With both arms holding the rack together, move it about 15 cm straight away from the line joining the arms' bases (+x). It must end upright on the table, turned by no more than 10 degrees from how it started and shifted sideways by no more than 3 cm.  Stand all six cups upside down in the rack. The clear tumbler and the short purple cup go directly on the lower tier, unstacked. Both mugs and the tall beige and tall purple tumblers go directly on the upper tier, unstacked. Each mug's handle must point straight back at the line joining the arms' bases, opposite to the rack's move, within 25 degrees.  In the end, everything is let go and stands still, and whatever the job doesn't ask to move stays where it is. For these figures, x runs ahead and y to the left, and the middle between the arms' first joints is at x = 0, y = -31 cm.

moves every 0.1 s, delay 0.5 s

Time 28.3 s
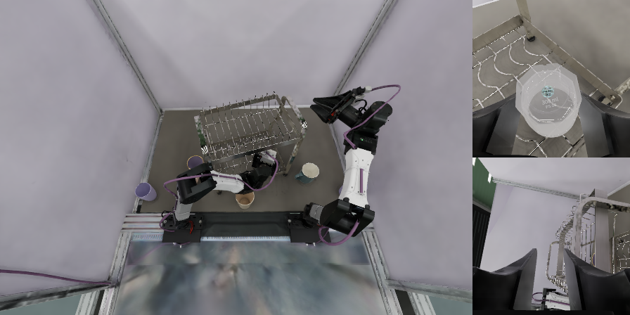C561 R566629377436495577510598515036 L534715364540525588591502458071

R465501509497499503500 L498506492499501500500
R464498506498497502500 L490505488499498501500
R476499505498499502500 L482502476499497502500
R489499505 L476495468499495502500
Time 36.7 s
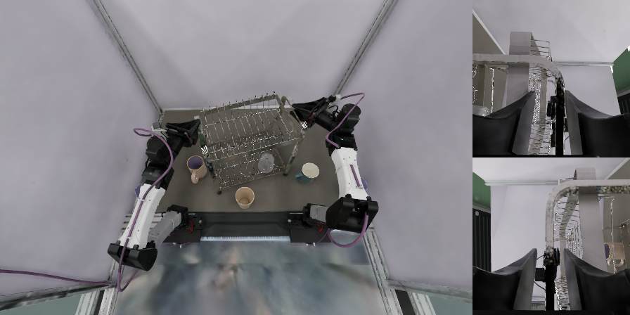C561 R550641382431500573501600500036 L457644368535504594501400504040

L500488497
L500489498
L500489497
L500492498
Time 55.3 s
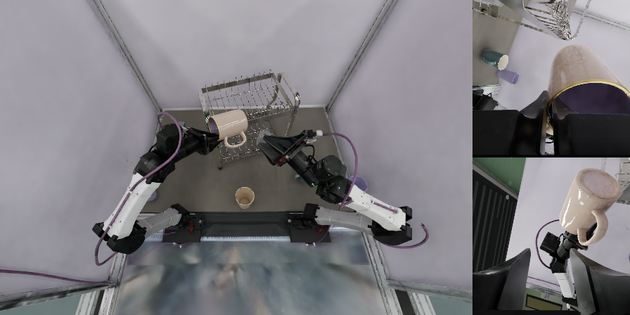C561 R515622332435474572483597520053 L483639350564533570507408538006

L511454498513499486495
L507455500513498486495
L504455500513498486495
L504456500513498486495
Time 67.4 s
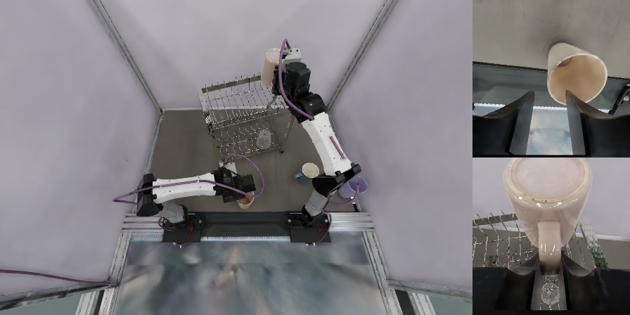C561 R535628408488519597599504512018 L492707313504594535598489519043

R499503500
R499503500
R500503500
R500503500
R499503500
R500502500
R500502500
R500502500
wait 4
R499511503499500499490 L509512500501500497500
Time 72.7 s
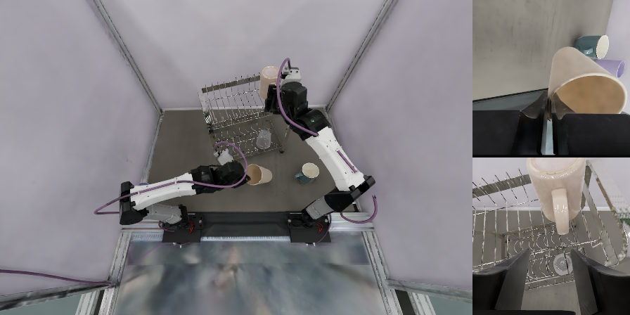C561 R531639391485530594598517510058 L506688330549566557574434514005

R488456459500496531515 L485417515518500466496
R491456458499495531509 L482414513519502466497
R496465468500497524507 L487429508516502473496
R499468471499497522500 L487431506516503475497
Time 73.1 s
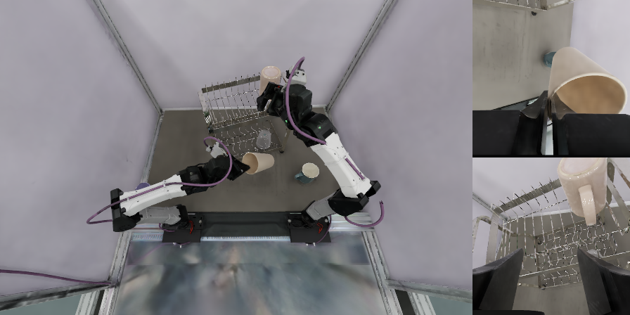C561 R523628381476523594590541514074 L504675337558546567556418508005

R499471472498497521500 L487433505516503476497
R498472472498496520500 L484436506515503477497
R499470469498495520500 L479430509516501475497
R502469469498495521500 L478426507517502474497
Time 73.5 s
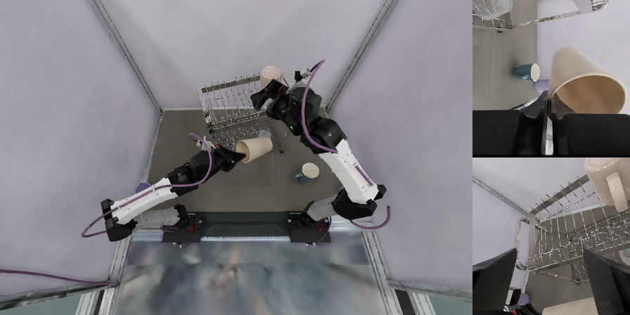C561 R518618371466515593575563517090 L500660343565523573534406501005

R503469469498495521500 L479426506517502474497
R504470470497495520500 L479424506519502474497
R504472471497495519500 L481423505520501474497
R503474473497495518500 L482424505520501475497
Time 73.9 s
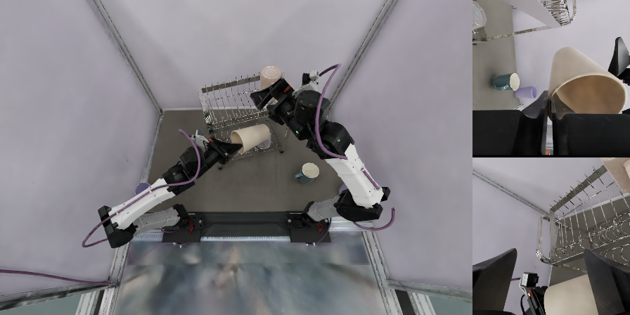C561 R516613365462512592564575517090 L497651346566510574521402494005

R503478475498495515500 L488423501521503476497
R504480478498496512500 L492421496522504476497
R505484484499497509500 L493427489521504480497
R505485485500497507500 L491427485521504481497
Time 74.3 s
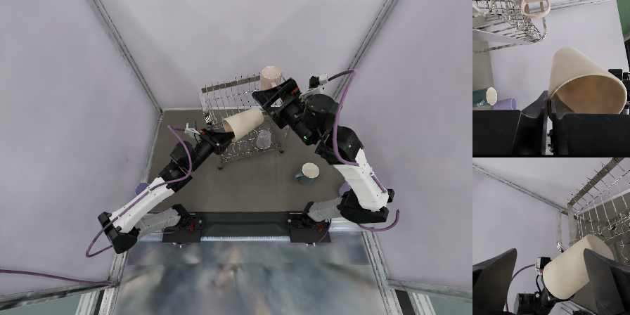C561 R515606357456506590548586517090 L492638353564491576502401486005

R504488488500497506500 L488432483520503483497
R503490489500497504500 L493439483517504485497
R504491491501498504500 L498448484515505487497
R504491491501498503500 L500456484513505489497
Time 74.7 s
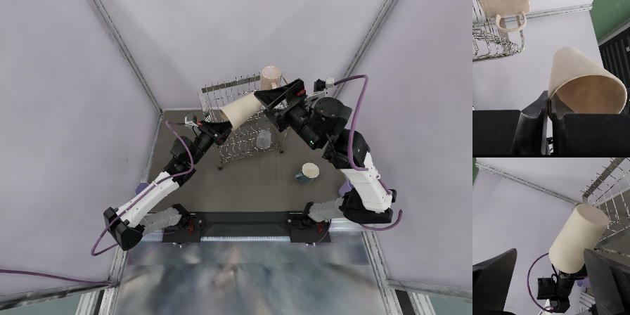C561 R514601351452503588536592517090 L492630359562476575488403479005

R503492492501498503500 L500459484512505490497
R502493493501498502500 L500459482512505491497
R503494494 L499458481512505490497
R503494495 L499457481512505490497
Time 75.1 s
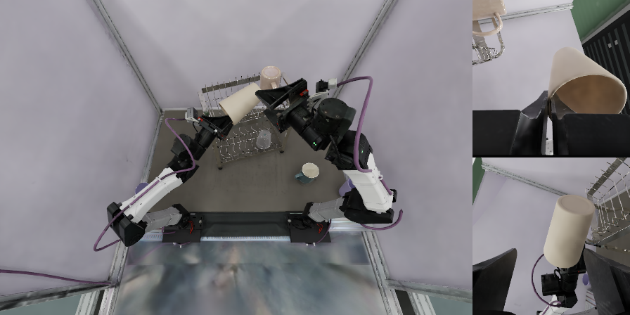C561 R514600350451502587533593516090 L493623359561466572480406473005

R502496497 L498459482512505490497
R501497498 L495459483511504491497
L492459483511503491497
R498502500 L490458482511502491497
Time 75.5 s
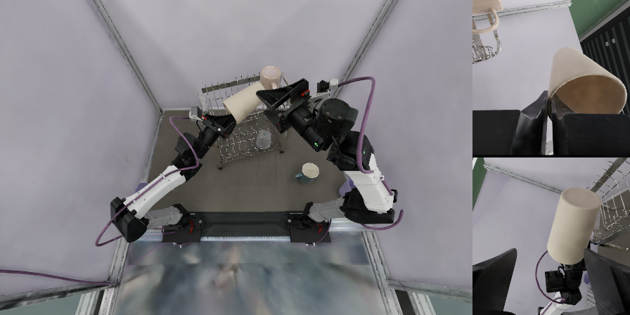C561 R515599348450501587532593517090 L496623360562465570477406473005

R497503501 L490459482511502492497
R498503501 L490459483511502492497
R498503501 L489460484511501492497
R498502501 L490464485510501492497
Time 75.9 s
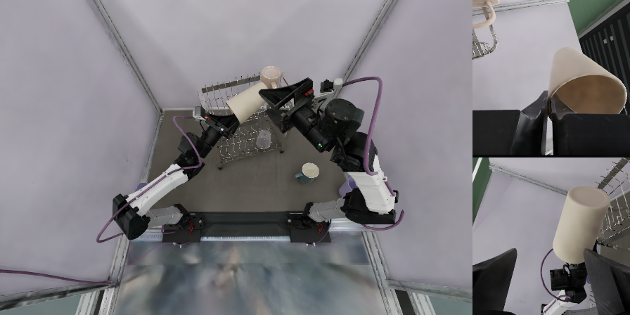C561 R516597347450499587530594518090 L499623360563464568476407473005

R498502501 L492475488508501494497
R498502501 L495488492504501497497
R498502501 L497495495
R498502501 L498498498
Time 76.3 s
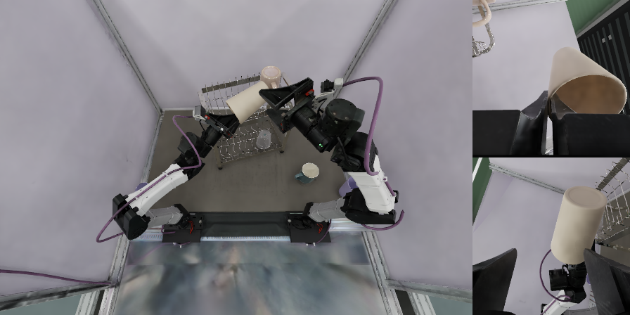C561 R516597347450500587530594518090 L499620359563461567474408471005

hold
L500502501
L501503502
L501503502
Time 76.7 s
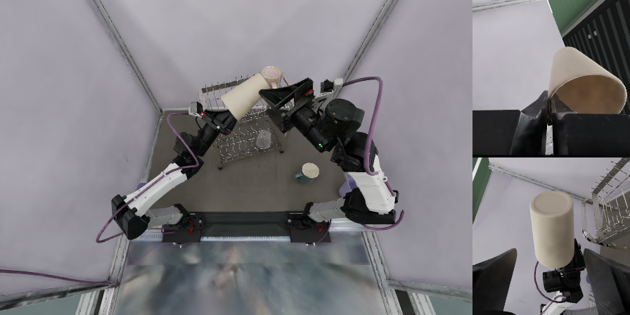C561 R516597347450500587530594518090 L497613356561452563468412465005

L501503502
L501503502
L501503502
L501503502
L501502502
L501503502
L501503502
L501503502
L501502502
L501502502
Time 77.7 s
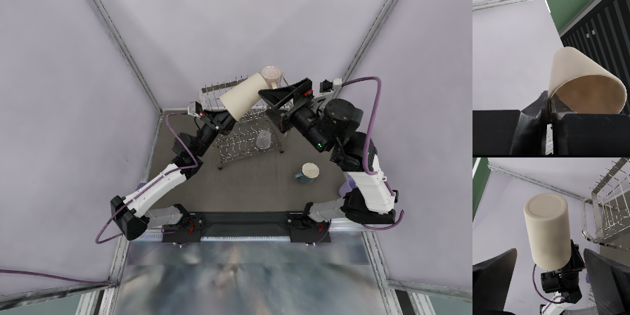C561 R516597347450500587531594518090 L496612355561451563467413464005

R494495512502497497500 L501502501
R487490524504495493500 L500502501
R484490531504495494500
R481497531503496494500
R482508522500496494500
R492499513501497497500
R502489506503499501500
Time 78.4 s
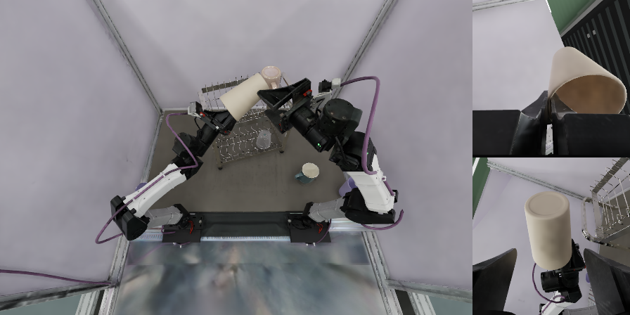C561 R515596349449500586531593518090 L497612355561452563468412465005

R506488502503500501500
R507491500503500501460
R507491500503500501460
R506492500502500501460
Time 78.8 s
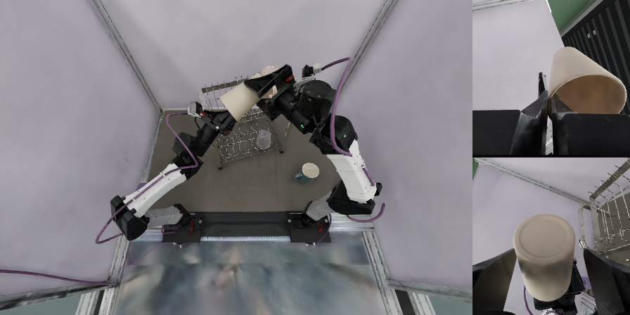C561 R507599360448504585537591518090 L497612355561452563468412465005

R507493500502500500460
R507493500502500500460
R507493500502501500460
R507493499
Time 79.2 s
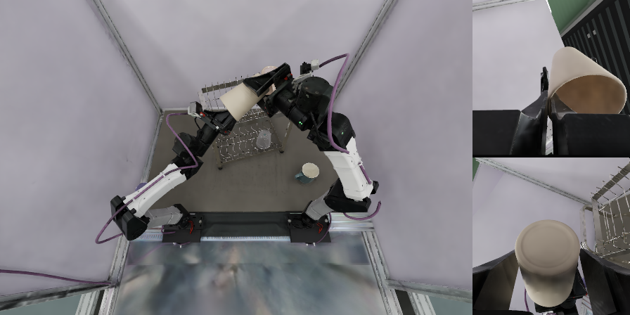C561 R506598361447503585537591519075 L497612355561452563468412465005

R507493499
R506493499 L501500500501500500538
R506493499 L501500500500500500538
R505494499 L500500500500500500532
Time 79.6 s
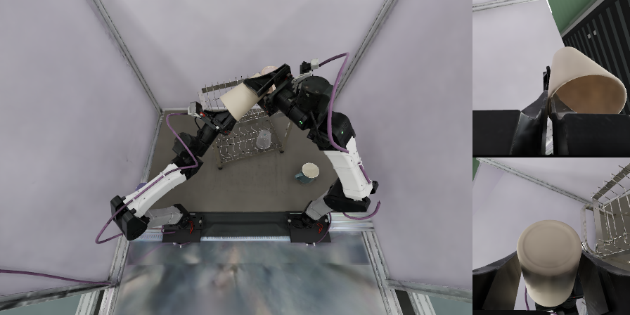C561 R506598362446503584536591520070 L497612356561452563468412465005

hold
R498502499
R498501499
R498502500
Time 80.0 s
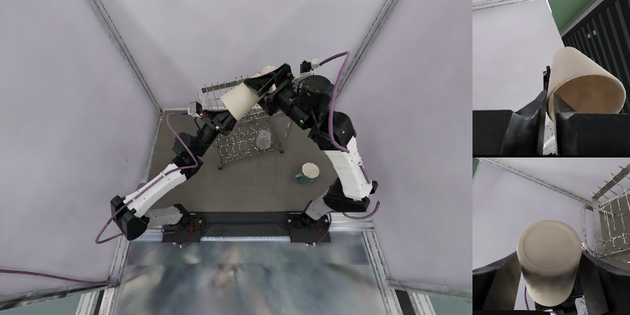C561 R507597362446503584537590521070 L497612355561452563468412465025

R498501500 L496504496500502501500
R498502500 L492508491500503501500
R505493501505501499490 L488522489497504505500
R512486502511504495490 L485537490494503509500
